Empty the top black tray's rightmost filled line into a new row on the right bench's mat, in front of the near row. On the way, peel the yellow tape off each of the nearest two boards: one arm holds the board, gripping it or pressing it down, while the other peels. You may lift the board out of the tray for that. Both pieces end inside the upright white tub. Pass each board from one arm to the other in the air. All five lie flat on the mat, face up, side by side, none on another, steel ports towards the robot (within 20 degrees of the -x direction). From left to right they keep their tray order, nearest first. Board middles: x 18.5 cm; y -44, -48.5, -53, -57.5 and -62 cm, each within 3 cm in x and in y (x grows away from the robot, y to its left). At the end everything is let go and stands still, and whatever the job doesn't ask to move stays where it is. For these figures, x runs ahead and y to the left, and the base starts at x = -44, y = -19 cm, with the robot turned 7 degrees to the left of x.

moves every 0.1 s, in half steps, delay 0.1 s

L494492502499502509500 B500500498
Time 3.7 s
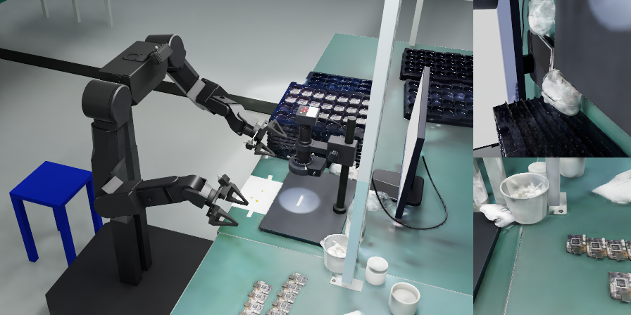C534 R505780580588536471468502405099e391793607 L541785685586540468462592514099e469767772

L488484508500502517500
L481446513497504529500
R503500503 L477418519496506542500
R503500503 L482390526495508540500
L480392526495508546500
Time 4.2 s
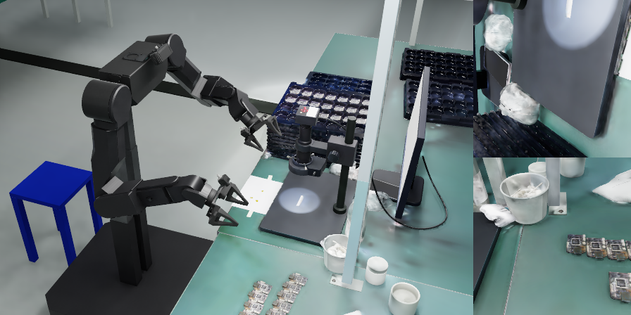C534 R505780580588536471468502405099e391793607 L532779685564566460433573514099e473762774

L482408532499504545500
L488422532502504542500
L494456530505502532500e542396540
L502476525507500519500e527410535
L499496522508500510500
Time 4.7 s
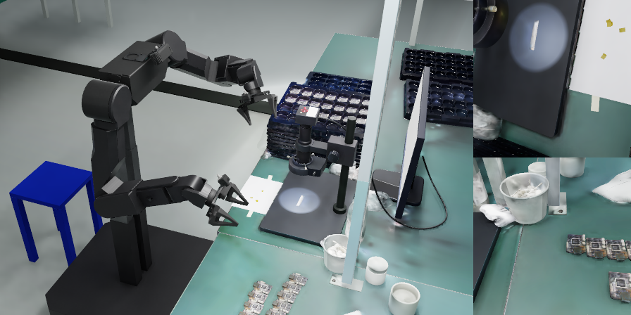C534 R505780580588536471468502405099e391793607 L524759688530582452411543518099e486744779

L507502513
L505508507
L505508507
L505508507
L505508507
L503506503
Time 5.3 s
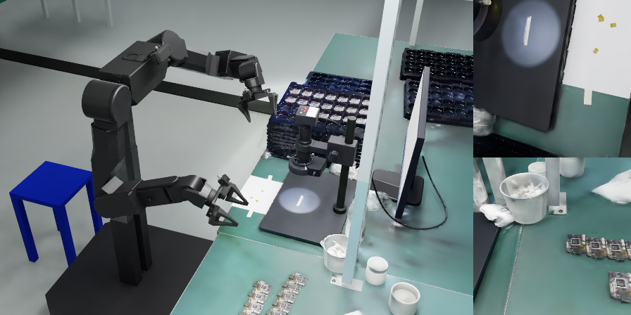C534 R505780580588536471468502405099e391793607 L524758690528584453410540518099e487739782

L501504504
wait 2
L503500501e503496501
L503502501502504499500e507486502
L504504501504508501500e512472504
L510502505506510500500e517456507
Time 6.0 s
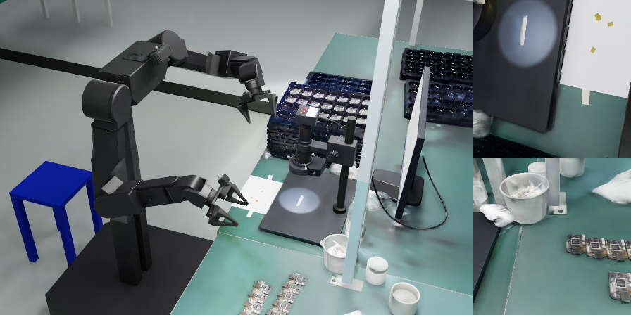C534 R505780580588536471468502405099e391793607 L524759690527585454410539520099e488737782

L509504507505514502500e519444510
L509510518508514504500e514434514
L513514529510514505500e510426516
L513516542512512509500e506420517
L512516557510508511500e497418520
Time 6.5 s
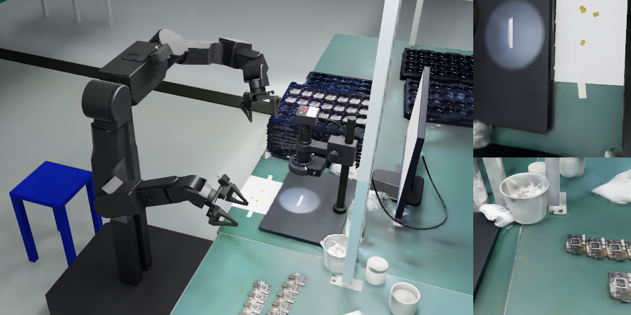C534 R505780580588536471468502405099e391793607 L525761692518588455413535534099e491722785

L510516569509504514500e487420524
L506516583508500516500e479424524
L503514586507496519500e473432525
L497512592505490520500e464438525
L492508590499488522500e461448527
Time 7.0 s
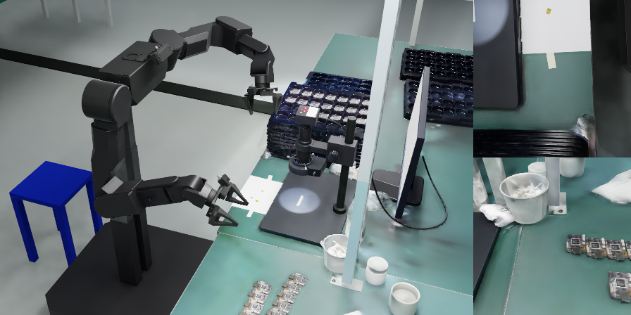C534 R505780580588536471468502405099e391793607 L525764709503591459410521539099e487704791

L485508590497488522500e458458526
L485506584495484521500e457468524
L483506572494484519500e461476520
L481504560493486515500e464484519
L483504548494488513500e471490515
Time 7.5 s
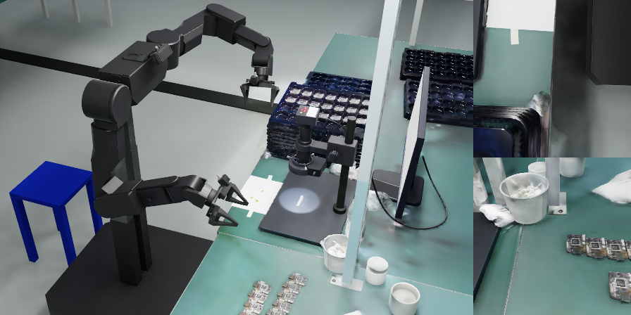C534 R505780580588536471468502405099e391793607 L521765728491589454405506529099e478695796

L485502535493490511500e476494511
L492502520494494506500e487496507
L496500508e494498502
hold
hold
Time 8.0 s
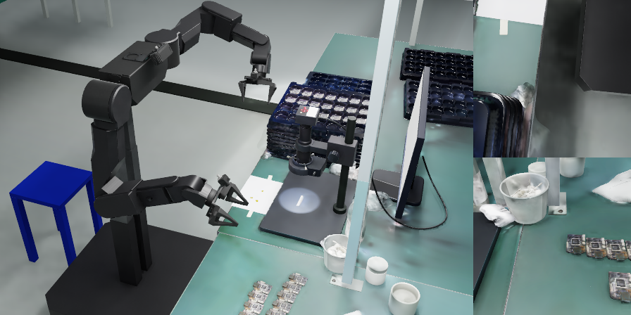C534 R505780580588536471468502405099e391793607 L519766735489586451403501524099e473693798

hold
hold
B503503499
B507507498
B510511497
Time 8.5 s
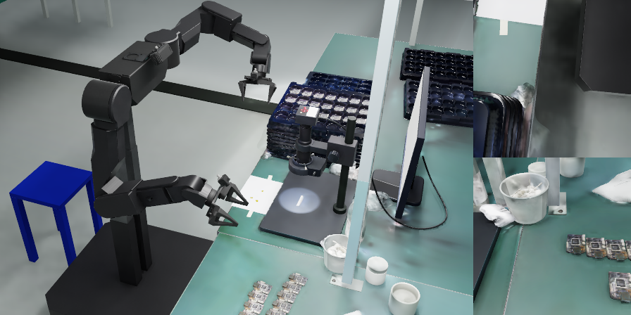C534 R505780580588536471468502405099e392793607 L519766735489586451403501524099e474693798

B513514496
B514515496
B514515496
B514515496
B514515496
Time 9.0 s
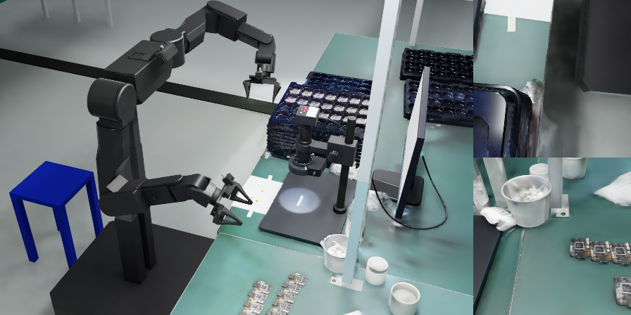C534 R508780581588536470467502406099e395793610 L524766736488586451403501525099e479693800

B514515496
B514516497
B514516497
B514516497
B514515496
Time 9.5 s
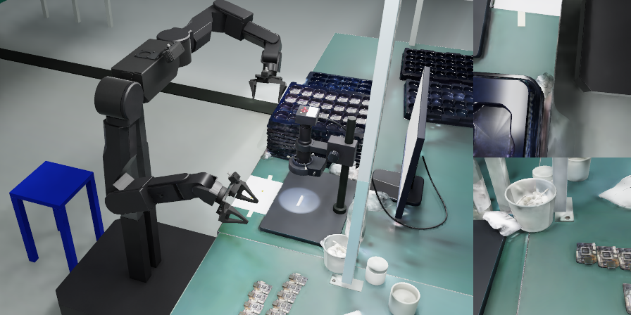C534 R513780583588536469466502406099e400793612 L530766737488586451403501526099e486693802

B514515496
B514515496
B514515496
B514515496
B514515497
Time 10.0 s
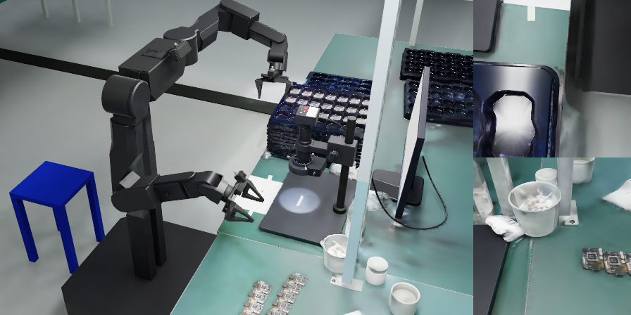C534 R518780585588536468465502406099e405793615 L536766739487586451404501527099e492693804

B514515497
B514516496
B514516496
B514516496
B514516496
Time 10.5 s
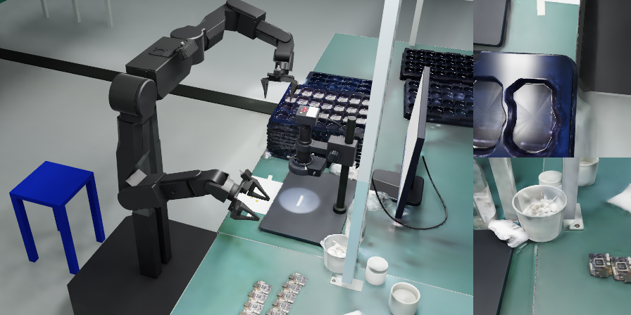C534 R522780587587536467464502407099e410793618 L541766740487586451404501528099e499693806

B514515496
B514515496
B514515497
B514515497
B514515496
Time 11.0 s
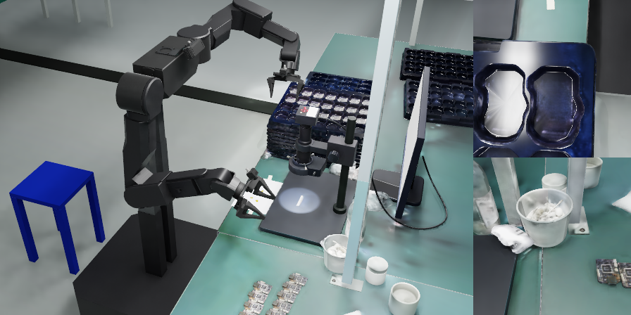C534 R527780588587536467463502407099e415793620 L548766742486586451404501529099e505693808

B514516496
B514516496
B514516496
B514516496
B514515497
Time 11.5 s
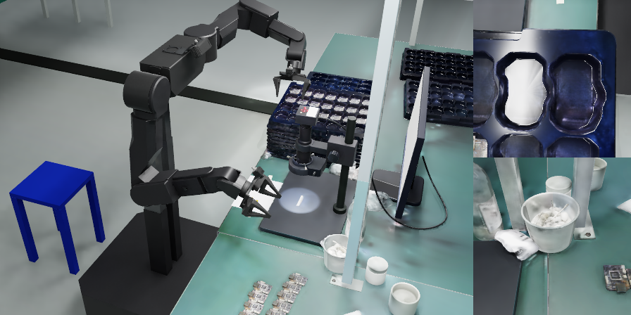C534 R531780590587536466462502407099e420793623 L554766743486586451404501530099e512693809

B514515497
B514515496
B514515496
B514515496
B514515496
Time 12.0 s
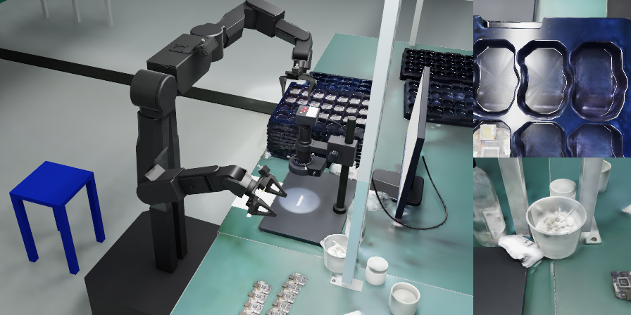C534 R536780591586536465462502408099e425793626 L560766744485586451405501530099e519693811

B514515497
B514516497
B514516496
B514516496
B514516496
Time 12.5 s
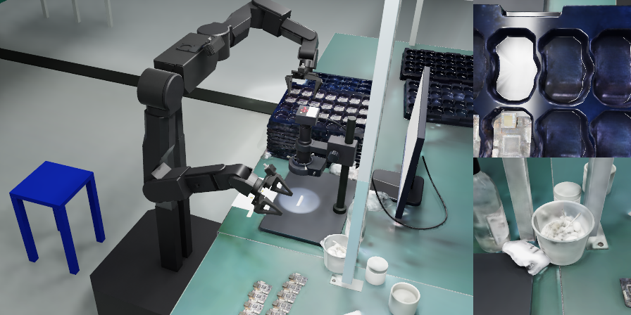C534 R541780593586536464461502408099e430793628 L566766746485586451405501531099e525693813

B514515496
B514515496
B514515497
B514515497
B514516496
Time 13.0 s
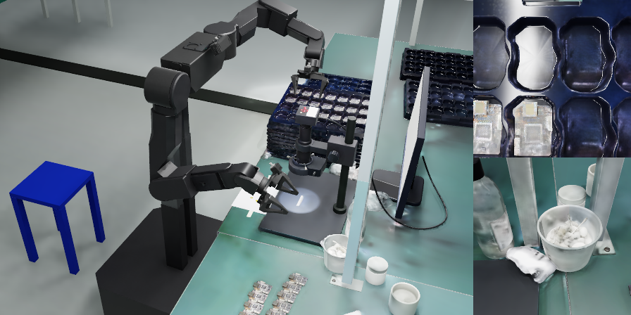C534 R545780594586536463460502408099e435793631 L572766747485586452405501532099e532693814

B514516496
B514516496
B514515496
B514515497
B514515497
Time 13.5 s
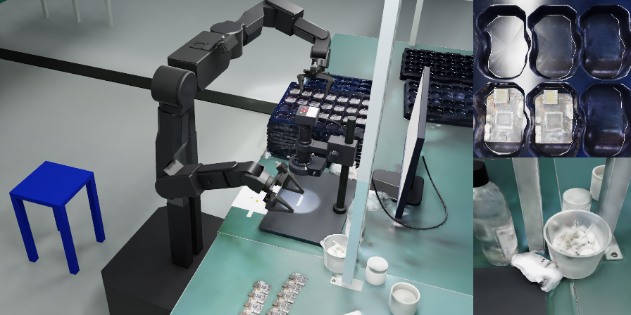C534 R550780596585536463459502409099e440793633 L578766748484586452406501533099e539693816

B514515496
B514516496
B510512497
B507508498
B504505499
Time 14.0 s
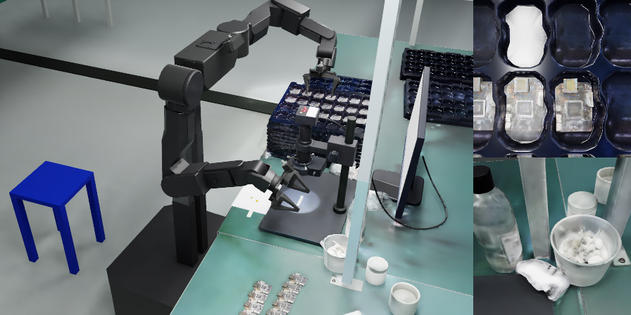C534 R554780597585536462458502409099e444793635 L584766749484586452406501534099e545693817

hold
hold
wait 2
L489504492
L481508483
L463520473
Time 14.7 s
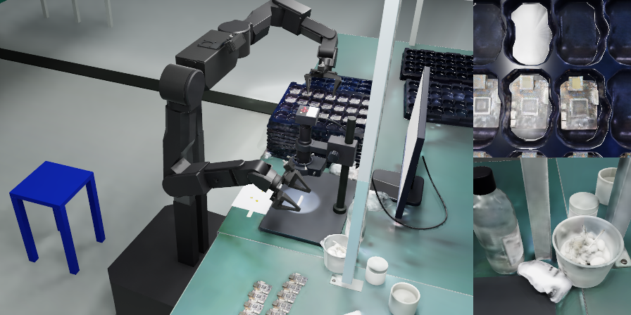C534 R555780597585536462458502409099e445793636 L584766749485586452406502533099e546693817

L451532468502502504500
L448548474503502505460
L452556479503502505460
L470556492504504503460
L480550496502506504460
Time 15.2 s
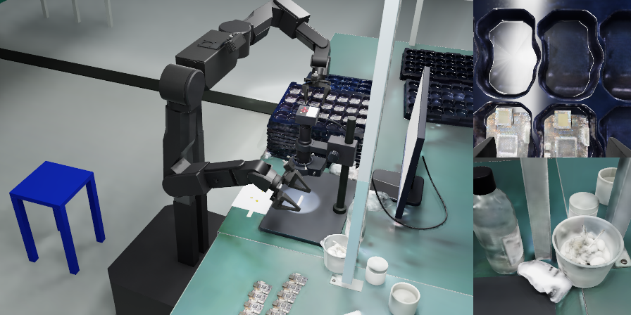C534 R555780597585536462458502409099e445793636 L577774742486586451405502531058e547694817

L490534498502502504473
L494526501504502503488
L496516502
L497512504
L497510504
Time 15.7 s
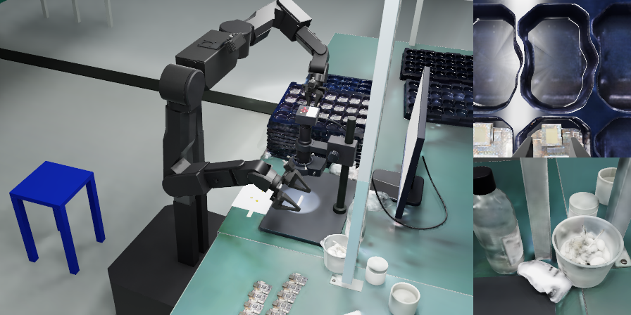C534 R555780597585536462458502409099e445793636 L575779741483586452406501534022e550695815

L499510503
L498510505
L497510504
L499506503
hold
hold
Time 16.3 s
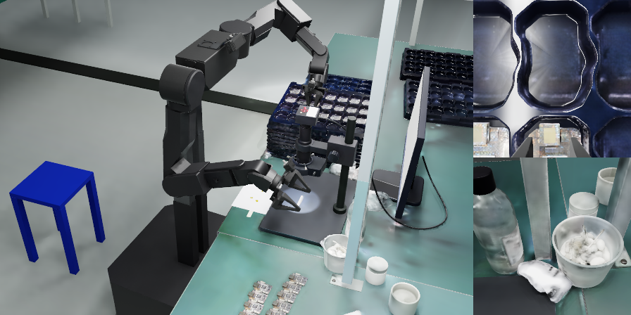C534 R555780597585536462458502409099e445793636 L575780742483586452406500534022e550695815

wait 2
L500510500
L502516499
L500520500
L500518500
L498516501
L498514501
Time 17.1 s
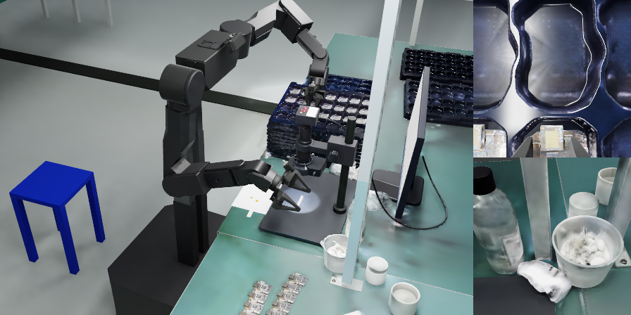C534 R555780597585536462458502409099e445793636 L576784742483586453406500534022e552696814

L500512500
L500512500
L500508500
L500508500
L500506500
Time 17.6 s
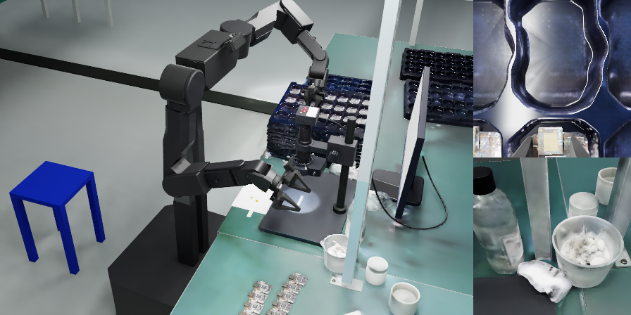C534 R555780597585536462458502409099e445793636 L575785742483586452406500534022e553696813

L500506500
L500506500
L500506500
L500506500
L500506500
L500506500500500500487
L500506500500500500487
L501508502502498499492
L499506503
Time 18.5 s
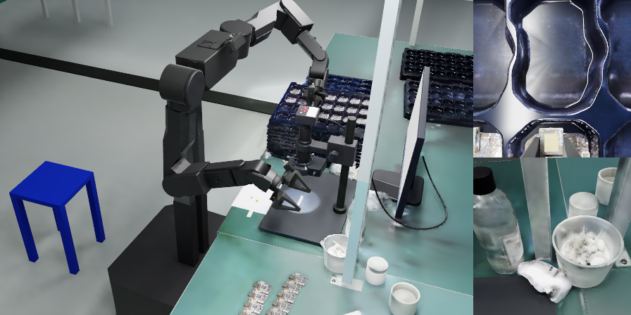C534 R555780597585536462458502409099e445793636 L576785741483586451406501534013e553696813

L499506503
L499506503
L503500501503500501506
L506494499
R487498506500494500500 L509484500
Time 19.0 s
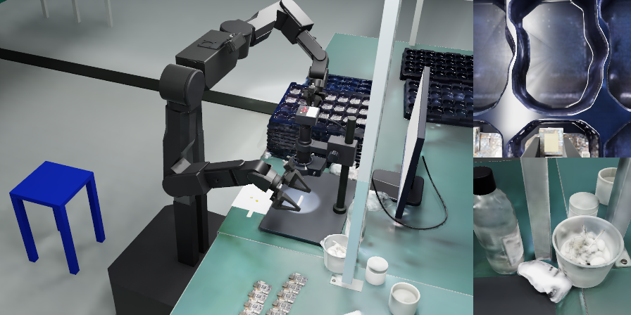C534 R555780597585536462458502409099e444793635 L576785741483586452406500534013e553696813

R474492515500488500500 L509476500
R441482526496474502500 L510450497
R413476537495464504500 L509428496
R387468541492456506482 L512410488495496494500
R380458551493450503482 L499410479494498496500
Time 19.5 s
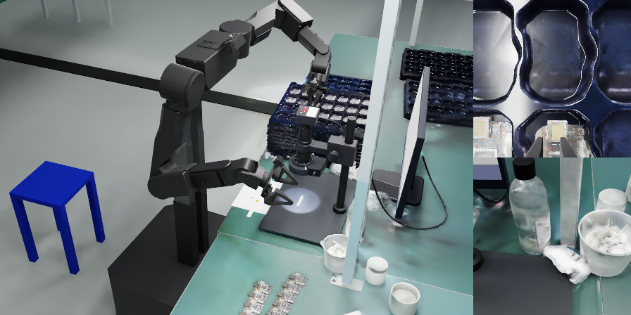C534 R545777605591537483480504402095e431788628 L576777742482587455406497533009e551695814

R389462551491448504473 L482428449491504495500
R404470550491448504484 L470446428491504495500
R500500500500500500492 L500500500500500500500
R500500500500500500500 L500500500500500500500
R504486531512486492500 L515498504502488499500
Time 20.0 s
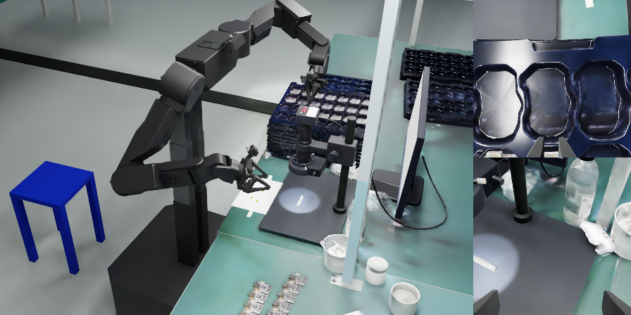C534 R527772613592539509509500400063e407772614 L574767735482586453406499534008e550693815

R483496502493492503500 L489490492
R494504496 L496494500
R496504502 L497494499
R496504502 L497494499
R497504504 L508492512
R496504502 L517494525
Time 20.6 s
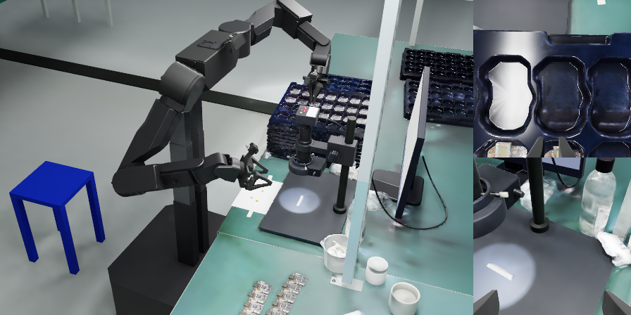C534 R527770615591538514515501401063e408773613 L574767734482586453405498533008e550693815

L539494543498500496500
L553492554497498495500
L555490549497494493540
L546490540499496494540
L527492520498496496528
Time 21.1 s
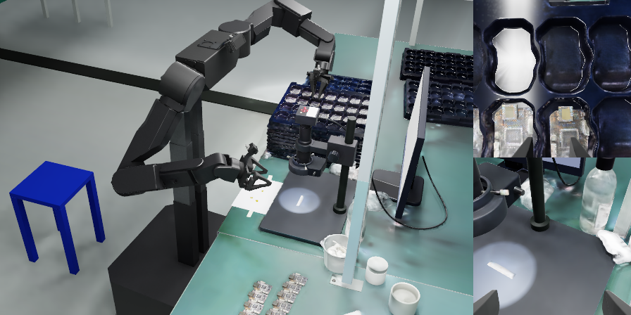C534 R526771615591538514514501401063e408773614 L580767744481586453407499536031e548693816

L521492506498496496508
L510494502
L512494501
L509494500
L509494500
L506496499
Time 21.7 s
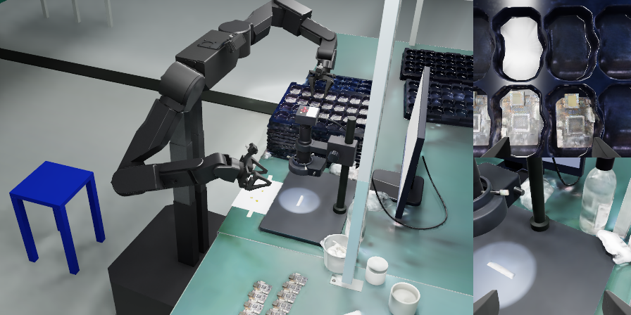C534 R526771615591538514514501401063e408773614 L582766746482586452406500535049e547693817

L504498500
hold
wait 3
L491504495
L480508490
L463522487
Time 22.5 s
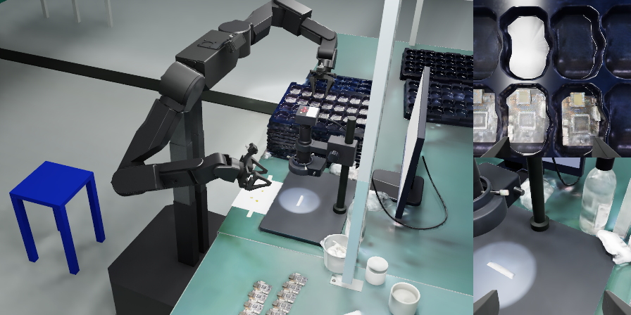C534 R526771615591538514514501401063e408773614 L583766746484586452406501534049e547693817

L449534482499500503500
L447554488503502505474
L446564490502504508474
L463558493502504508485
L472550498503504507500
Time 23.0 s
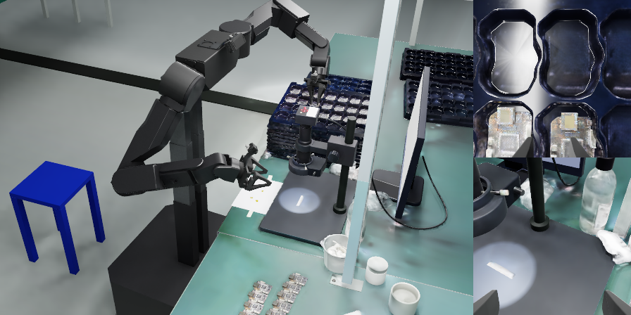C534 R526771615591538514514501401063e408773614 L578774743487586451405504531021e547694817

L484536494
L483526497501504506500
L486518498
L486514498
L486512498
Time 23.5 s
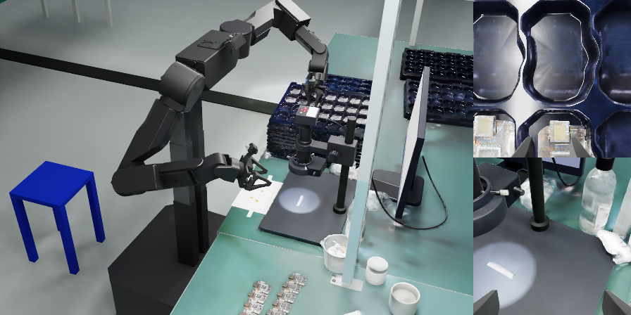C534 R526771615591538514514501401063e408773614 L576778742486586451405503533022e549695816

L487512500
L487512500
L487512500
L490508498
L495504498
hold
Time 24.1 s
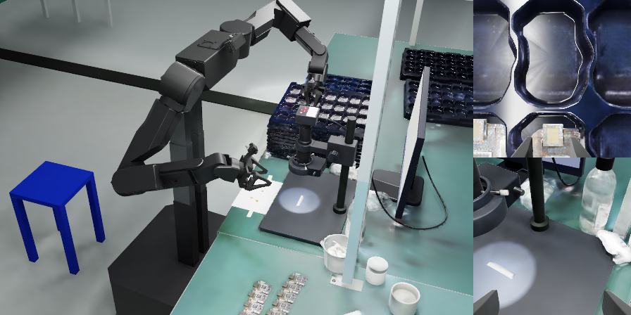C534 R526771615591538514514501401063e408773614 L575780742484586451406501533022e549695815

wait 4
L500508500
L500516500
L497522499
L498520501
L501516502
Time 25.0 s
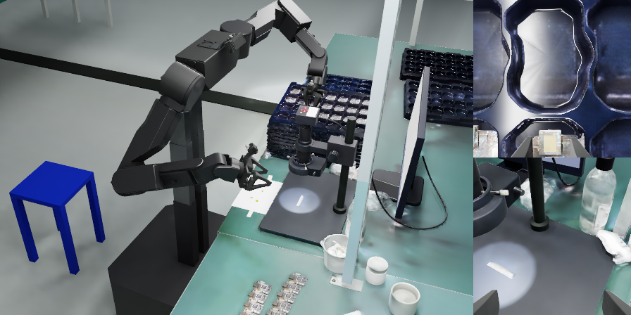C534 R526771615591538514514501401063e408773614 L574783742483586451406501534022e551695815

L504514503
L504514500
L503512501
L501508502
L502508504
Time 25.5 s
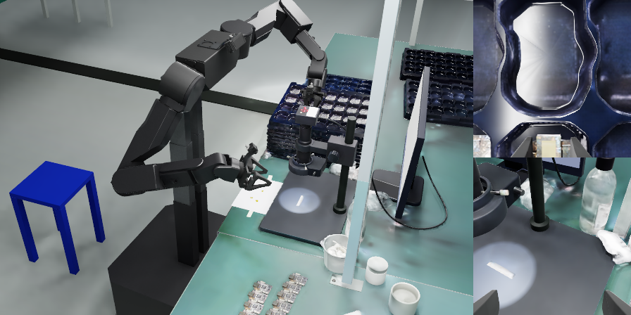C534 R526771615591538514514501401063e408773614 L574785741483585451406501534022e552696814

L501508502
L502506504
L501506502
L502506504
L502506504
L502506504
L504506503502498499487
L504506503502498499487
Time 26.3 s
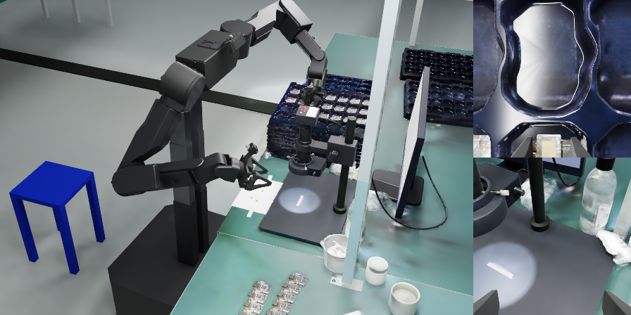C534 R526771615591538514514501401063e408773614 L574785741483585451406501534020e552696814

L504506503502498499491
L500508504
L500508504
L500508504
L506502504503500501506
L510498502
L513488500
L516480501
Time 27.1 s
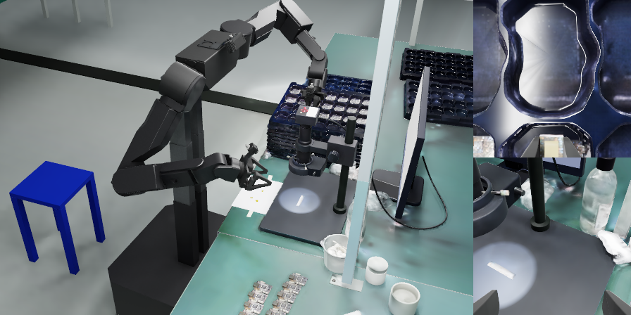C534 R527771615591538514514501401063e408773614 L575785741483586451406501534013e552696814

L513468500
L513458498
L513466498496496495500
L512480501496496495500
L506488499
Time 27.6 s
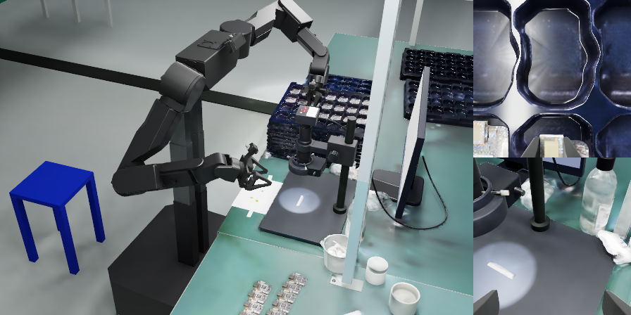C534 R527771615591538514514501401063e408773614 L576781742483586453406500533013e551695814

L505490497
L505490497
L505490497
L506490499
L504494498
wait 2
